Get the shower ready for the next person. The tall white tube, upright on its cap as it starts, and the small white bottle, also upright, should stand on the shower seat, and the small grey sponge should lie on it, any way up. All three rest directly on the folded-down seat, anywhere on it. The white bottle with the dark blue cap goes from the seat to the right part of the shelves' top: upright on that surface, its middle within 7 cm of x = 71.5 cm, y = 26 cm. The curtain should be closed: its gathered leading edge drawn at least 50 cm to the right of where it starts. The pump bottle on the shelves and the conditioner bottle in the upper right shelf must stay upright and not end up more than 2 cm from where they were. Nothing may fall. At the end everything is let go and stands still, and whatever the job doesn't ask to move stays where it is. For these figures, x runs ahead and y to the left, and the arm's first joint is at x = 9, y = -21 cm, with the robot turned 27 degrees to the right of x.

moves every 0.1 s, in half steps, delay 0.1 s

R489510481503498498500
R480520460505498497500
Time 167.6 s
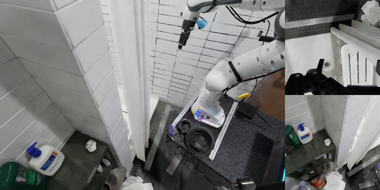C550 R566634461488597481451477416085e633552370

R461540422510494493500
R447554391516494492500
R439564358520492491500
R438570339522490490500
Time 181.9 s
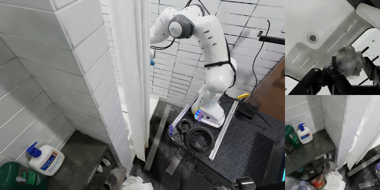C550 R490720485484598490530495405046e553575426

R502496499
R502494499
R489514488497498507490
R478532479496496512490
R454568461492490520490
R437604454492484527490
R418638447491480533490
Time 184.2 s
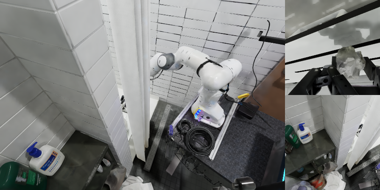C550 R447785447444572459558500419046e548648442

R509534492504496495490
R512532489504496495490
R515532487503496493490
R514530485503498493490
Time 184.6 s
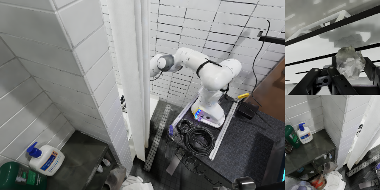C550 R447787447444572459559500419046e547650441

R509522489
R504510495
hold
R500498507
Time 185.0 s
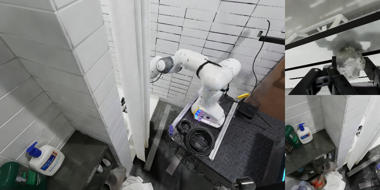C550 R448790445446573459561500420046e546651439

R502498506
R502498503
hold
hold
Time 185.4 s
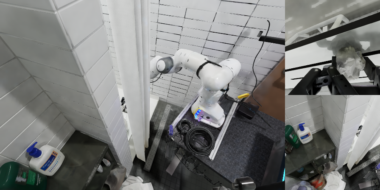C550 R448790446446574459560500420046e546652439

hold
R502498499500500500528
R502498499500500500528
R502498499500500500528
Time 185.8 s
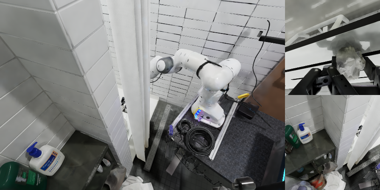C550 R448790446446574460560500420050e546652439

R502496499500500500521
R509472503500498500512
R517448508
R529402507497492502500
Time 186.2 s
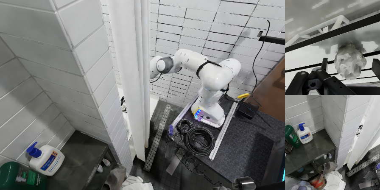C550 R448790447446574460559500420074e546650440

R537364504495486506500e521354559
R546328483489472512500e532330561
R555308460484458516500
R559312426480450516500
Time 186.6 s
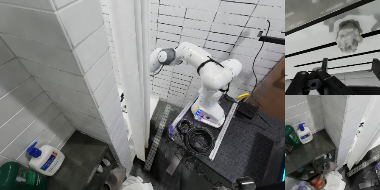C550 R450775448446572456563500423074e548637446

R562326402479446515500
R559350380479444515500
R551368366479442515500
R542378363477444516500
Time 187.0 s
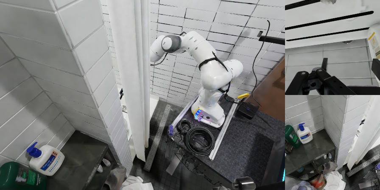C550 R455751436453561437579498438074e552618449

R535382367478446517500
R530400392481454515500
R527416416486462515500
R522442451491474511500
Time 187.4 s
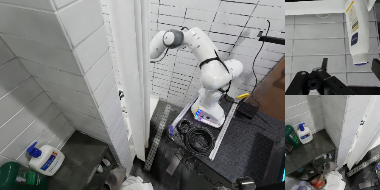C550 R457736418465551421591497458074e552610448

R519464475494482509500
R518478490497488507500
R514482495500490507500
R513484498500490507500
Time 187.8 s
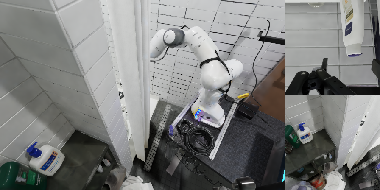C550 R458732413469548418593497463074e552608448

R513482498500490507500
R510484500499492506500
R507488500
R502492499
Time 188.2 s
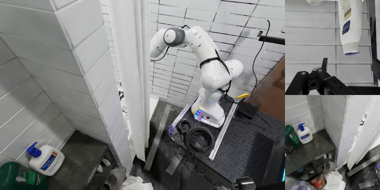C550 R460731413470547417594499466074e553608448

hold
hold
hold
hold
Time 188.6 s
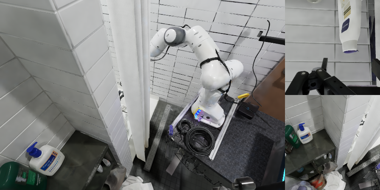C550 R460730413471547417594500467074e553607448

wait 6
R499518484497498499507
R499534467494496502507
R499558442489492502506
R496576423483488504500
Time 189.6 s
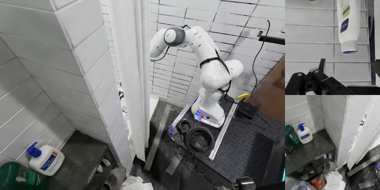C550 R461731411472546416595500468081e553609448

R489582416485488506500
R481584419486490505500
R474576426489494505500
R469566434493496505500
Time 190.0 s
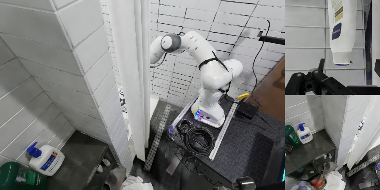C550 R462741399476540411596498474082e549618447

R468558439
R466556443e481568479
R467552448e482560481
R468550449
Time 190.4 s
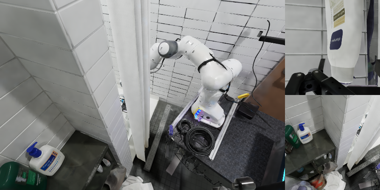C550 R460747389478537410597499476082e546627444

R471546454
R473544458
R478536471
R480528485
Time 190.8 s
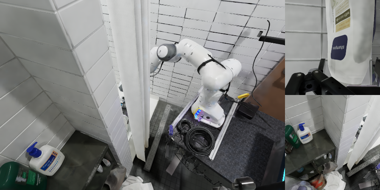C550 R458751381478537410597499476082e544631442

R483524497
R486520500
R487520502
R487520499
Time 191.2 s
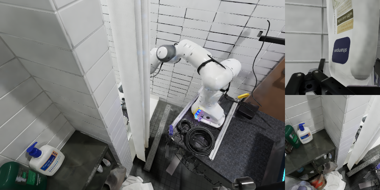C550 R457752380478537410597500476082e543632442

R491518497
R492514496
R495508496
R497502499
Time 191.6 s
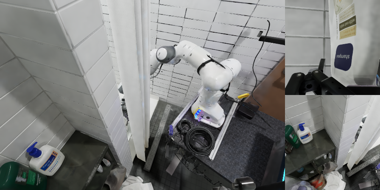C550 R456754380477538410597500475082e543634441

hold
R499496503
R501496502
R503496501
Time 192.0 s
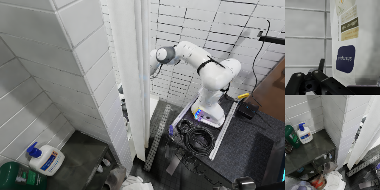C550 R455754380477538410597500475082e543635441

R503496501
R503498501
R503498501
R503498501
R503496501
R506496508499500498460
R510494515499500498460
R510494515499500498460
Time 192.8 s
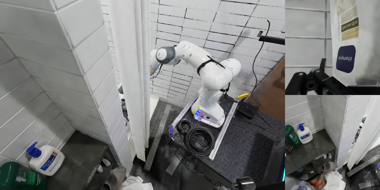C550 R455754380477538410597500475074e543635441

R509494513499500498460
R510494510499498498460
R510492508499498498460
R511492505500498500460
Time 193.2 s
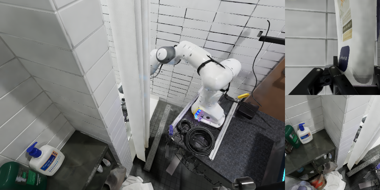C550 R455754382476538411597500474041e543635441

R509494503500498500460
R508494502500498500460
R507494500
R506494498
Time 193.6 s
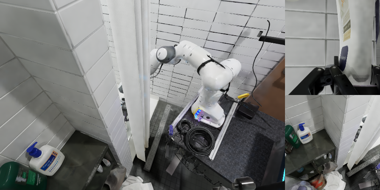C550 R456754382476538411597500474039e543634442

R503494498
R501494497
R499496498
R497496499
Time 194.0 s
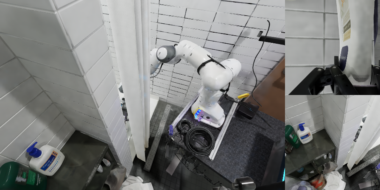C550 R457754382477538410597499475039e543633442

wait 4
R497478514
R498458528
R505446572504502499490
R514440609509504496490
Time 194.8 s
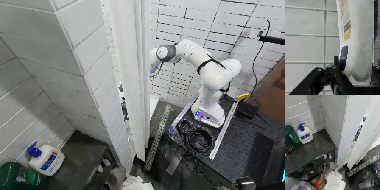C550 R456751384477538410597500475039e544631443

R522444642514506493490
R532450660518508490490
R527456668524512489490
R521460670527516486490
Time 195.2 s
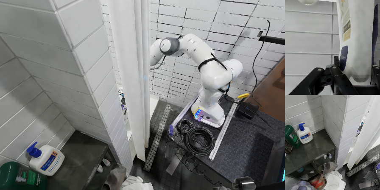C550 R458743406474544414596501471039e549622448

R507460674534522482490
R496460679540528477490
R501458686542538473490
R508456689543546471490
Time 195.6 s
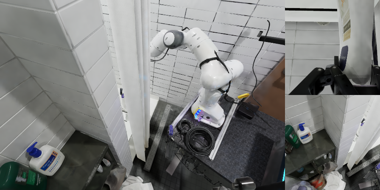C550 R460737434468558425592499460039e554610450

R536452684533558467490
R558446678525568466490
R580440671516580467490
R592436667512586468490
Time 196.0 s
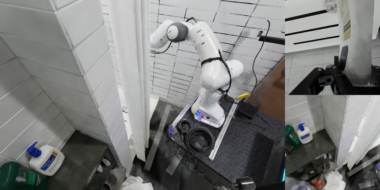C550 R466731463461575446577494437039e558598448

R597432664509592467490
R598430661508594466490
R594428659510596464490
R589428659511596466490
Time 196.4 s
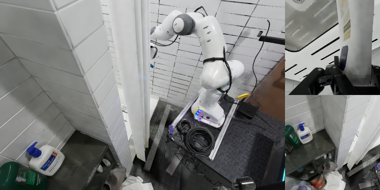C550 R482722489457584467541486410039e565586446

R587428659511596466490
R585426657512596465490
R587420639512596465490
R593412623513596462490
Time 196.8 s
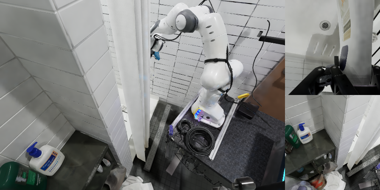C550 R500713513463592489492486401039e567577441

R594398552512588465490
R593384490512582468490
R568386408510560476490
R547390349509542484490
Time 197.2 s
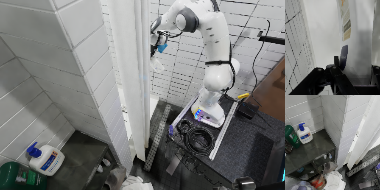C550 R518700523481598505449494414039e566569431

R526404311507524493490
R517412295506514498490
R512416291504508502490
R510416295503506505490
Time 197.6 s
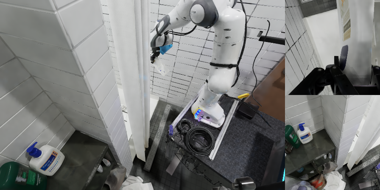C550 R525689498492599506438500422039e577554412

R508414299505506507490
R506410302506506508490
R505408301504506509490
R505406301504504509490
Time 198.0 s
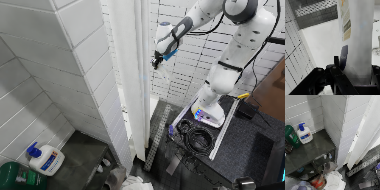C550 R529681467495600506436501423039e600546398

R509404307503504508490
R515406316505506507490
R515406320505506507490
R513408320505508507490
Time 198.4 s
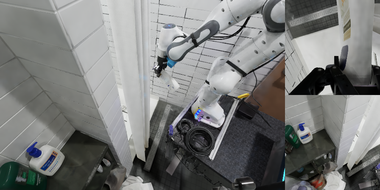C550 R532672436497600504435501424039e625548384

R507410311501508509490e673590452
R500412304502506511490e658592484
R485418297501502512490
R476422291499500513490
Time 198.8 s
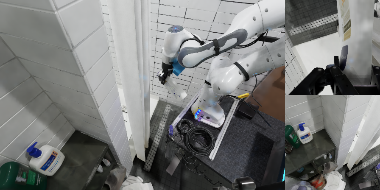C550 R536663409499600505433503426039e646558376

R461434301499498513490
R452444310499496513490
R447454345498494511490
R447460369496494508490
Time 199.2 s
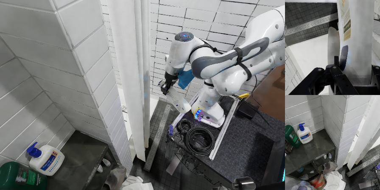C550 R535658383495600508434502425039e656564380

R451466410495496506490
R455470434493498505490
R457472452491498504490
R460474455492498506490
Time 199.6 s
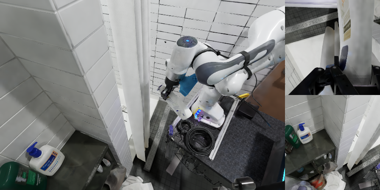C550 R533656374494599509435503424039e654563381

R461472457492498506490
R462472458492498506490
R465476463493498505490
R475484474
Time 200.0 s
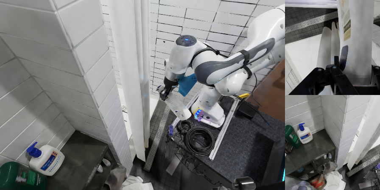C550 R531654371492599507435500424039e653561382

R487492485
R497498495
hold
R502502503
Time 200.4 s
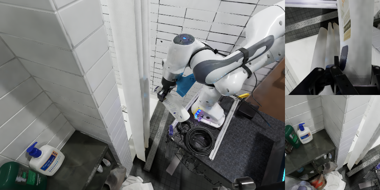C550 R528653368492600505436499423039e650559382

R503500505
R503500505
R503500505
R503500505
R503500505
R503500505
R503500505
R502502503
R502502503
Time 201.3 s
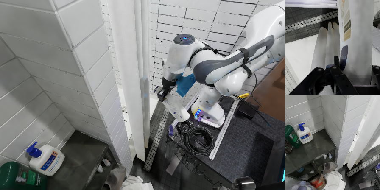C550 R528653369492600505436499423039e650559382

hold
hold
hold
hold
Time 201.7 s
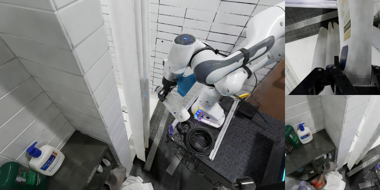C550 R529653369491599506436499424039e650560382

hold
R485502479500496500490
R473504458500492500490
R450512416500486500490
R429516379501482497490
R410520343498478494490
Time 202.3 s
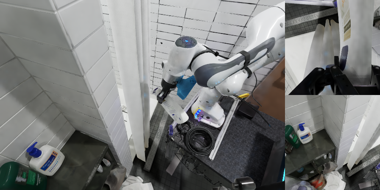C550 R525653364488599506439498421039e647558381

R397526324499476491490
R386530311498474489490
R382534309498472489490
R375536314499472488490
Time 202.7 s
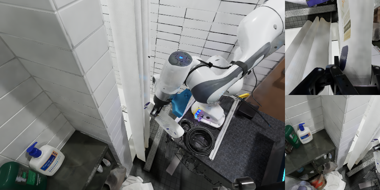C550 R513655340485599506450497413039e628549378

R370536320500474490490
R358528328502478496490
R347520333504480502490
R329500353506488513490
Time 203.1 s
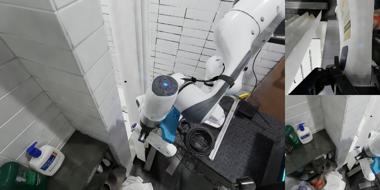C550 R498657315484599506463500407039e599546375

R317482370510494522490
R308460406517504532490
R305444430521512541490
R302428458525518551490
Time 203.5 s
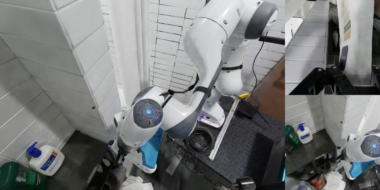C550 R474653298469595509468499405039e574552372

R302420475527522557490
R311418493531528563490
R320418506533530567490
R356432523536534567490
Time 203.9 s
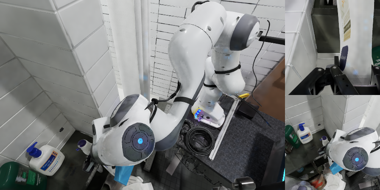C550 R447639294444579524460500408039e563559365

R387446536539536568490
R411478546536532560490
R426502551533528552490
R436534544524520535490
